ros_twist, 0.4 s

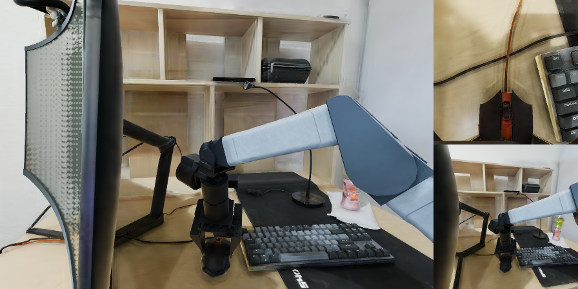R 384 323 39, 38 -12 -92, -30 -95 1, 61. Camera -59 396 369, 97 -16 -16, -16 -99 1

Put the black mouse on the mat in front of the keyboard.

twist: {linear: {x: -0.055, y: -0.047, z: 0.056}, angular: {x: 0.01, y: 0.01, z: 0.57}}
gripper: {position: 0.051}
